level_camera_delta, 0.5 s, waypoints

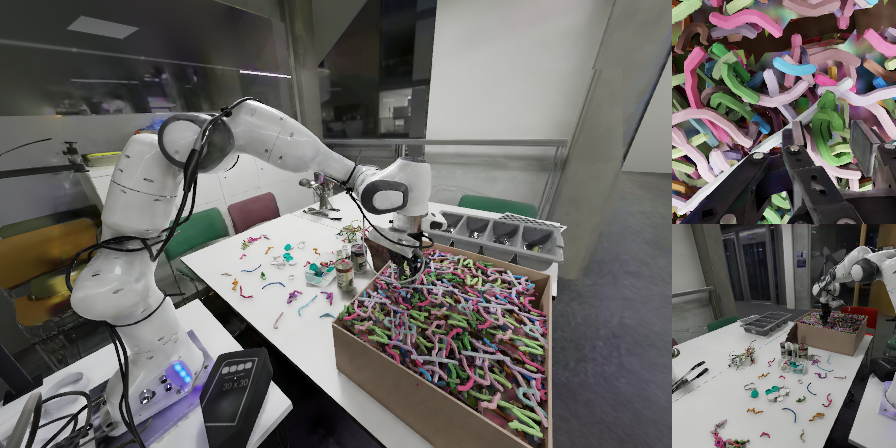R 178 445 569, 0 100 0, -61 0 79, 37. Camera 641, -3 41 91, 100 7 0

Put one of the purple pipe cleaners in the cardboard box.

R491481502500500500499
